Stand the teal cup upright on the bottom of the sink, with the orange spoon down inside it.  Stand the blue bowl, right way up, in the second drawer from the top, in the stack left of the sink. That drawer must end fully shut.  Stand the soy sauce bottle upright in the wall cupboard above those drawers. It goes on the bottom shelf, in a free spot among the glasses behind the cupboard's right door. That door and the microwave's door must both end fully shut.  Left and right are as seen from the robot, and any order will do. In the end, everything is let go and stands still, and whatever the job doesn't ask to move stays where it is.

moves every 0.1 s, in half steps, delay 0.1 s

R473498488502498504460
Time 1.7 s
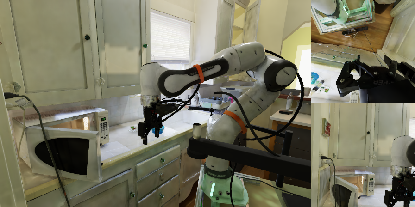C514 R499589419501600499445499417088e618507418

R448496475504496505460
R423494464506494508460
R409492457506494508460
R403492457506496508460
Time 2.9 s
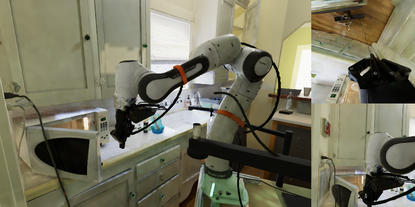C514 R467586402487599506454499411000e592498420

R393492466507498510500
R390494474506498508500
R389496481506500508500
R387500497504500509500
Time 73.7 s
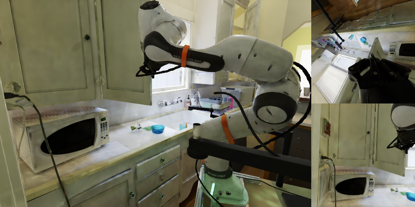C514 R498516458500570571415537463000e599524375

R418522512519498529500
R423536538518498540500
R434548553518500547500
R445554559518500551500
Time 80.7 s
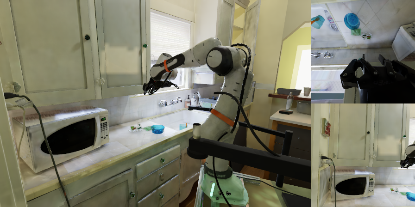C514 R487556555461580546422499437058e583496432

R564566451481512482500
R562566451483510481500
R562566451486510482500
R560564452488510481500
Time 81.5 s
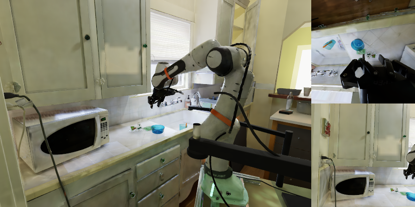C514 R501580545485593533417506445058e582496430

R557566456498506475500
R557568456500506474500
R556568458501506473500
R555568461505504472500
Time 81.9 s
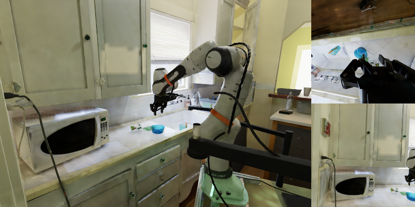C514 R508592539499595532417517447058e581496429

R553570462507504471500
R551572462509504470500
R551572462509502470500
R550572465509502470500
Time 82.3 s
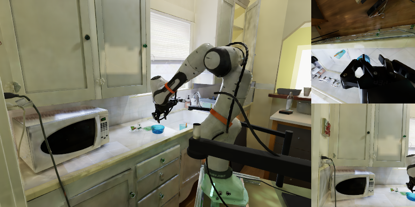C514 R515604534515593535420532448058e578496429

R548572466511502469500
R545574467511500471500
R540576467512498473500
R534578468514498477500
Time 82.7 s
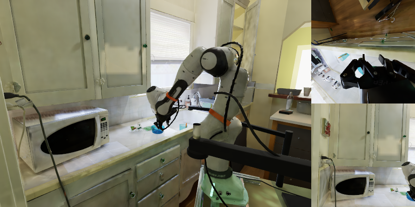C514 R521616529529587540427547450058e574496432

R530580469515496478500
R527582471515496480500
R522584471514494481500
R517584473514492483500
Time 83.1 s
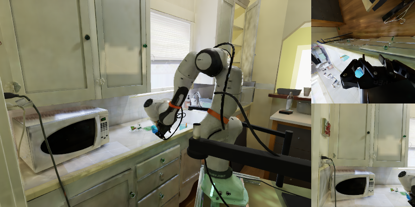C514 R525629524537580548435559452058e569497438

R513586475516492487500
R507588475517490488500
R502590475516490491500
R495590474517488493500
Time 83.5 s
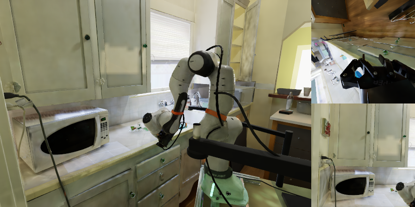C514 R526642521540572557443568453058e562500449

R489590474517486495500
R483588477517484495500
R480588478518484496500
R479590481518484496500
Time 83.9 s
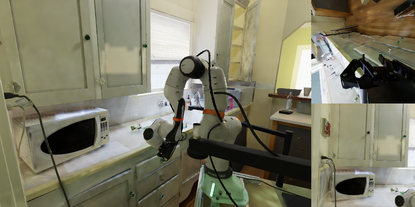C514 R525655517536566566449573455058e553506461

R479592481518484496500
R481594482518484496500
R484596483520484496500
R487596484520484496500
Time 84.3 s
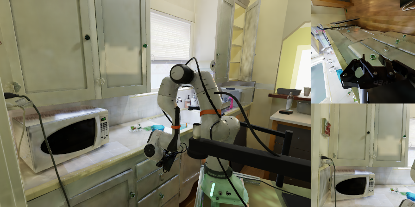C514 R521668513529559576454578457058e541517471

R487596484520484496500
R487596486520484496500
R488594488520484496500
R490594498519486494500
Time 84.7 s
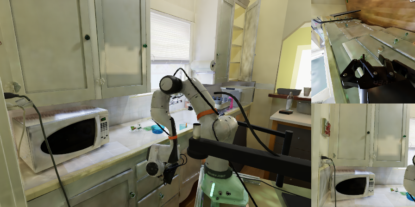C514 R518682510521551583458582460058e528533477

R492594506519486494500
R495590528517488495500
R498586545515490495500
R505570561513494494500
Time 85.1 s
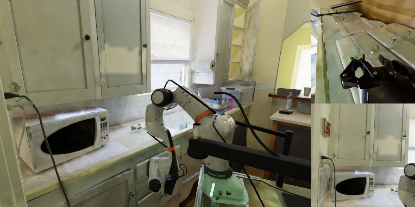C514 R515697509514544589462585463058e518550477

R507552567509498496500
R509536561507500495500
R508516544
R509510535
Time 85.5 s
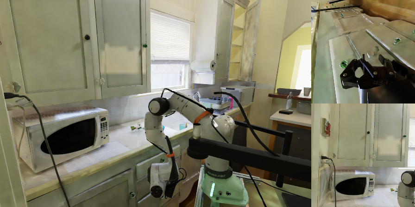C514 R515705517512541591464587466058e515561479

R509508531
R511506530
R513508529
R514508527
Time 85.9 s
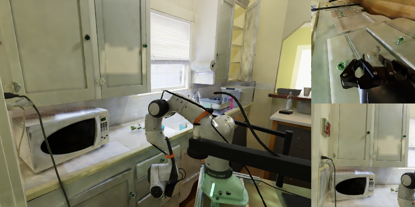C514 R514707521511539592464587468058e515563480

R515508524496502495500
R515508524496502495500
R515508524496502495500
R514506518496504495500
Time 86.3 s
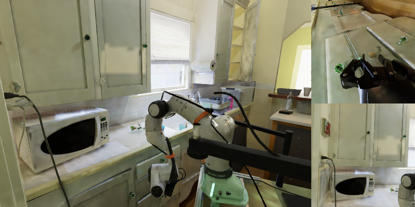C514 R514709524511538592463587468058e515565481

R515504513496504495500
R514502507496504495500
R514500507496502495500
R514498507495502493500
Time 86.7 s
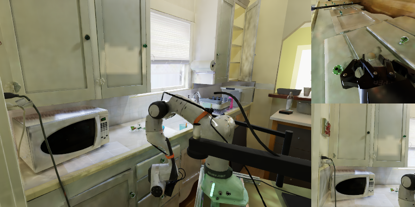C514 R514710526511538592463587468058e515566481

R514498507496502495500
R511496506496502495500
R509494505498502494500
R503492503
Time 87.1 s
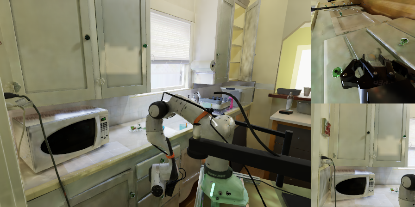C514 R516711526512539591464587467058e516566482

R500490500
R499492498
R501492497
R503494497
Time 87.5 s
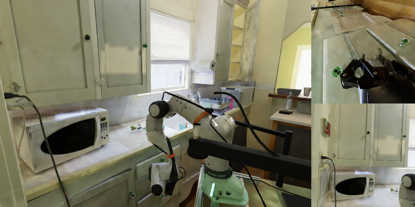C514 R516710527512539591465588467058e516565482

R505496496
R505498496
R503498497
hold
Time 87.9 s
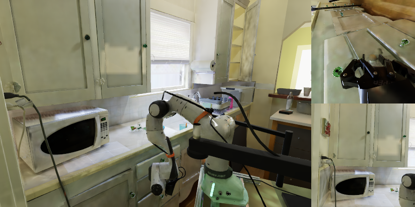C514 R516710527513540591465588467058e516564482

hold
hold
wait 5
R495502498501500502488
R492502497499500503488
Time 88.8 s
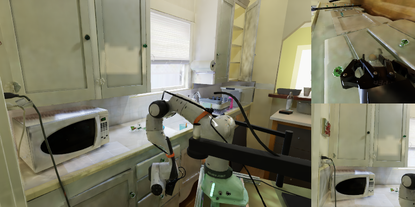C514 R516709526513540591465588467057e516564482

R495502498501500502460
R496502500501500502460
R498502501500500500460
R498502501500500500465
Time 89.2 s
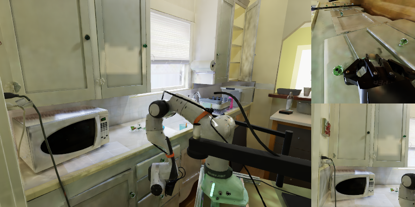C514 R516710526513540591465587466033e516564481

R499500503501500502469
R499500503501500502469
R499500503501500502469
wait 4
R517500484501504497490
R534500468501510493490
R554500448502514488490
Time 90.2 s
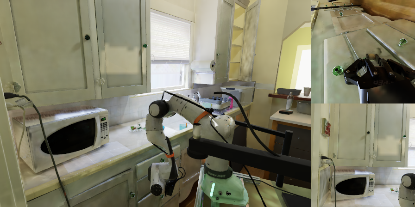C514 R516710525513540591465587466032e516564481

R568500431503518486490
R579500422504518483490
R584500418503518481490
R584500418503516481490
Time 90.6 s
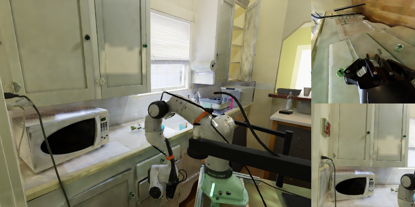C514 R522710519522539589466589469032e514565480

R584500418503516481490
R582500418505518482490
R583500420505518482490
R583500420505518482490
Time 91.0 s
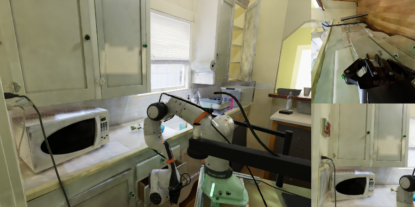C514 R530710510531537588470591472032e513568478

R583500420504518483490
R580500424504518485490
R573500431504516485490
R565500439503514488490
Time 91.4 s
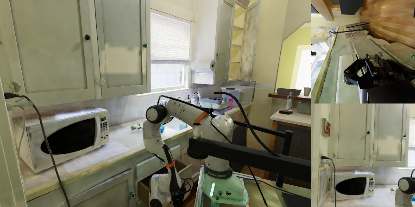C514 R540710500541533585474594476032e511572475

R550500454504510489490
R544500461502508490490
R541498465502508490490
R539498465502508490490
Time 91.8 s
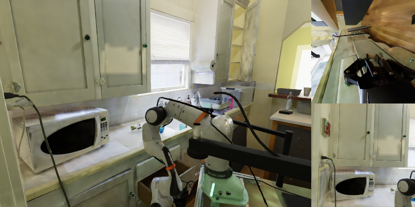C514 R545709495545531583476594478032e510574474

R539498465503508492490
R540498467503508492490
R538498468503508492490
R538498468505508491490
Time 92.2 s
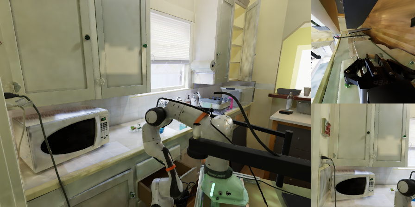C514 R547709492548531582477595478032e510575474

R537498471505508491490
R533498475503506492490
R528498479503504492490
R523498483504504494490
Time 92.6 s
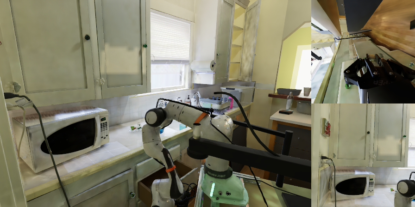C514 R549709490550530581477595479032e509576474

R521498484504504494490
R521498484504504494490
R521498484504504494490
R520498487504504494490
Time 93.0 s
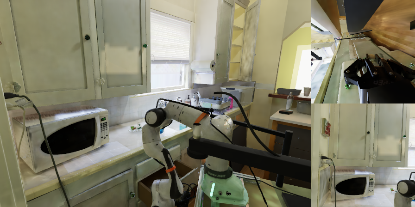C514 R550709490550529581478595479032e509576474

R518498490
R512498497
R505500502
R501500506
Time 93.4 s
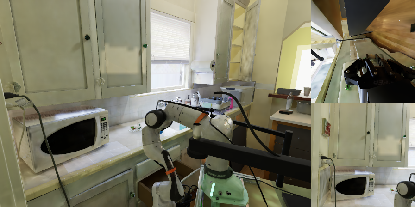C514 R552709487552527581480596481032e509578473

R500500509
R500500509
R500500509
R499500503500500500523
R497500499500500500523
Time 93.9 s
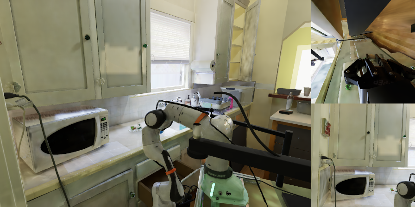C514 R552709487552527581480596481032e509579473

R497500497500500500523
R489504496499498503516
R469494474495496504506
R450482454492496508500
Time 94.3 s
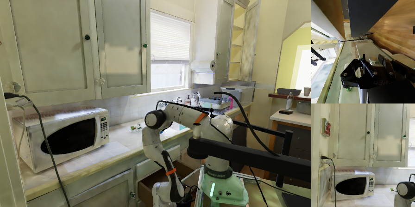C514 R554708487554524580482597483055e509579473

R448482455492496508500
R441444469480492513500
R442406488467490519500
R449368507453488523500
